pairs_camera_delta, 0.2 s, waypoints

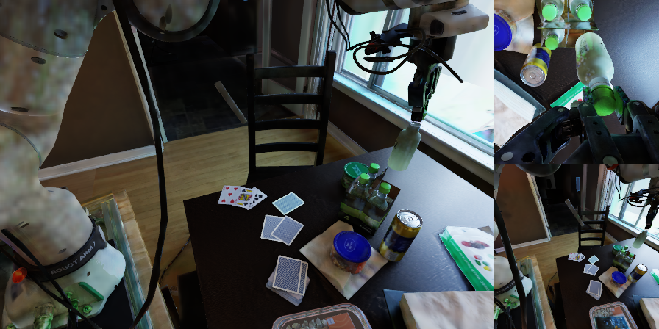R 388 -116 573, 19 83 52, 68 -50 54, 25. Camera 624, -3 -78 -63

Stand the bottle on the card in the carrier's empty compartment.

position x=+4 y=+9 z=+4 rotation rx=-1.9 ry=+0.5 rz=+1.2 grip=-25
